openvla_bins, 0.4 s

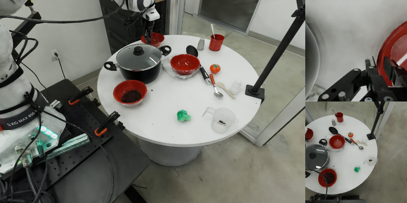R -23 -385 1035, 3 66 75, 24 -74 63, 21. Camera 594, -4 -65 -75

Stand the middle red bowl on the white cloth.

128 128 128 128 128 128 74
